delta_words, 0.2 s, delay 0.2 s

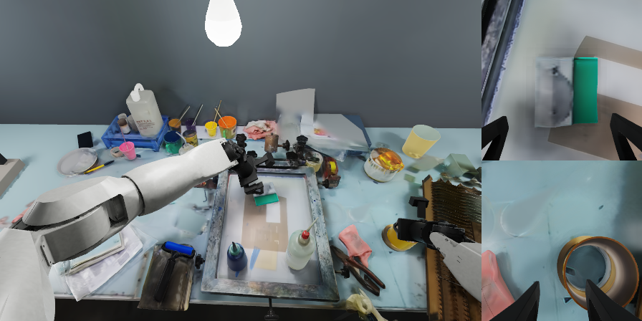R 540 765 372, 9 82 56, 99 -1 -15, 39. L 50 714 529, 47 88 10, 19 0 -98, 89. Base. Camera 898, -1 74 67, 100 2 0

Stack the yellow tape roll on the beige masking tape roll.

done
